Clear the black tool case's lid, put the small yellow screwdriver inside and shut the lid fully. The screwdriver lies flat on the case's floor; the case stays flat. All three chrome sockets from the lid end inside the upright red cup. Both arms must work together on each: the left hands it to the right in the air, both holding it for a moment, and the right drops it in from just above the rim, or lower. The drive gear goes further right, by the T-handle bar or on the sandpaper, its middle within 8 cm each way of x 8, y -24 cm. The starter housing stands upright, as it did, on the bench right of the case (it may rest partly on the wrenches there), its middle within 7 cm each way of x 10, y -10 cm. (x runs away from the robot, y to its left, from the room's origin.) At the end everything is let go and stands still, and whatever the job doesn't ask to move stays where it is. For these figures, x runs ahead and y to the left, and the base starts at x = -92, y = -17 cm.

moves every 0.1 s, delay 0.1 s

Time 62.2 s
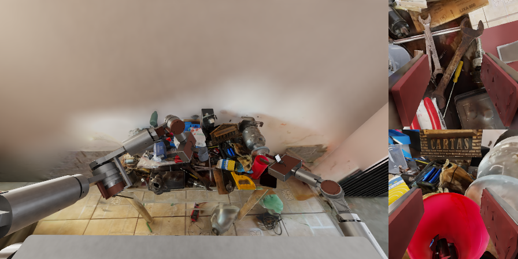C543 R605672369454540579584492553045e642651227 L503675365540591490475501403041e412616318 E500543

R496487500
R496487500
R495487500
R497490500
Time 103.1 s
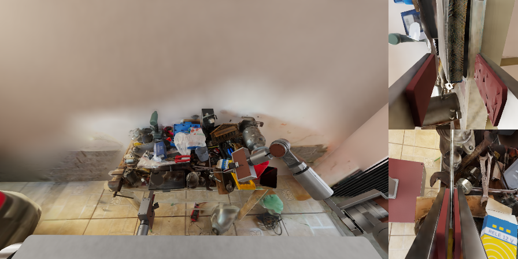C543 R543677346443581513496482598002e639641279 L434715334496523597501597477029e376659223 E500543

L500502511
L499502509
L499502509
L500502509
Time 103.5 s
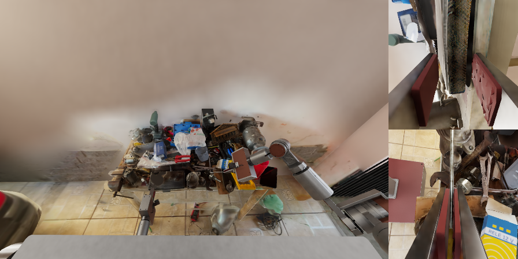C543 R543677346443581513496482598002e639641279 L434716338496523597501597477027e377659227 E500543

L500501506
hold
Le502500495
L500500500500500500482e502500495
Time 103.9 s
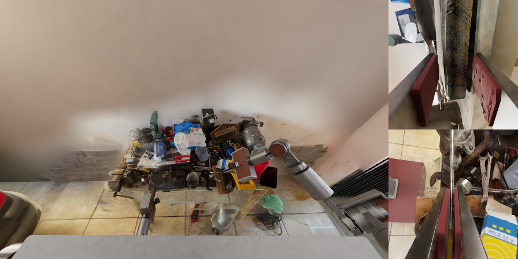C543 R543677346443581513496482598002e639641279 L434717340496523597502597477026e377660228 E500543

L500501499500500500482
L500500500500501500492
L500500500500500500492
L500500500500500500491
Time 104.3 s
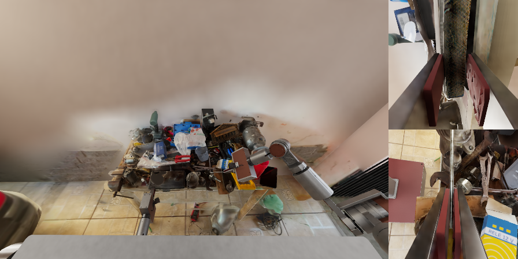C543 R543677346443581513496482598002e639641279 L434717341496523597502597477018e378660227 E500543

L500496500497500500490
L500493500493500500490
L500490500490500499490
L499488500488500499490
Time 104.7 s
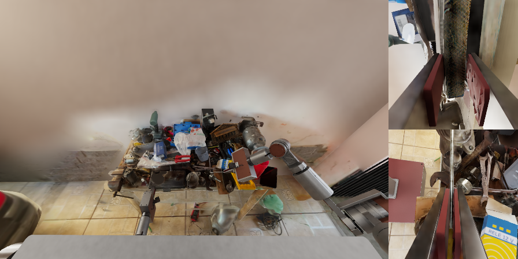C543 R543677346443581513496482598002e639641279 L435715341496530595501595470018e377659225 E500543

L500490499490500499490
L500492499492500499490
L500492500492500499490
L500496500495500499490
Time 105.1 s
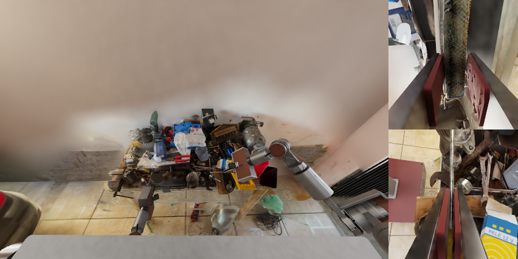C543 R543677346443581513496482598002e639641279 L434711341496542591502591458018e377659221 E500543

hold
hold
hold
L499501501502500500490
L500502503503500500490
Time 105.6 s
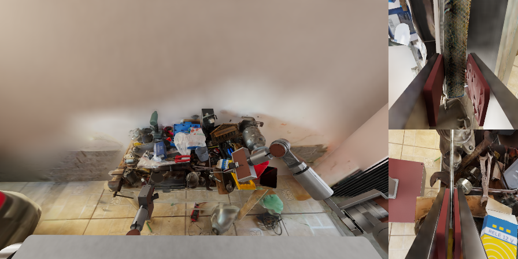C543 R543677346443581513496482598002e639641279 L434710341497546589502589454018e377659221 E500543

L500503504506500500514
L500503505508500500509
L499502506509500501500
L499501506510500501500
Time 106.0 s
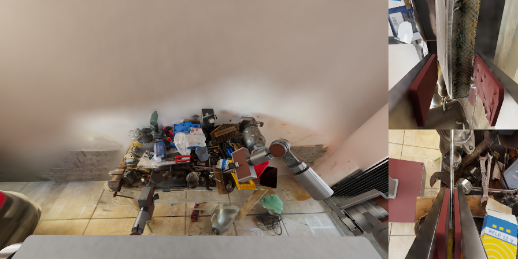C543 R543677346443581513496482598002e639641279 L434712342496539592503592461028e376659222 E500543

L500501506511500502500
L501500506511501502500
L501499504506501502481
L500499502501500501481
